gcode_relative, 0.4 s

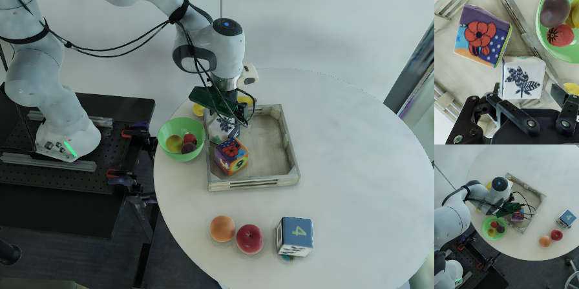R 505 53 102, 0 0 -100, -91 42 1, 88. Camera 558 -606 872, -7 58 -81, 99 11 0

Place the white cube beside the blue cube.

G91 G1 X0.2 Y-0.2 Z-2.3 A0.0 B0.0 C0.0 S88.2
